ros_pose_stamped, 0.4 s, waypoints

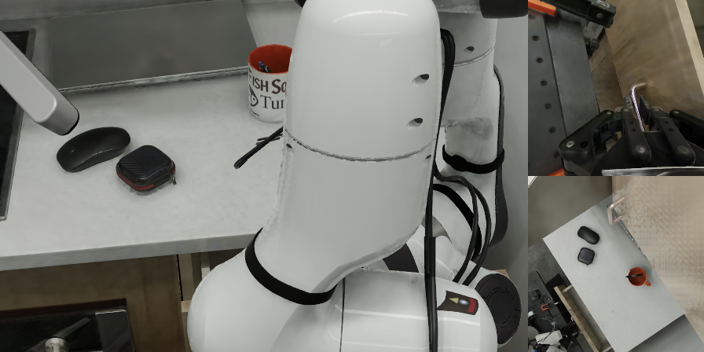R 241 -53 73, 47 37 -80, 88 -21 42, 14. Camera -404 100 990, 74 -7 -67, -9 -100 0
pose: {position: {x: 0.2415, y: -0.0527, z: 0.0727}, orientation: {x: 0.713, y: 0.627, z: 0.314, w: 0.015}}
gripper: {position: 0.0142}

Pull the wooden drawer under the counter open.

pose: {position: {x: 0.2280, y: -0.0536, z: 0.0717}, orientation: {x: 0.716, y: 0.624, z: 0.314, w: 0.013}}
gripper: {position: 0.0000}
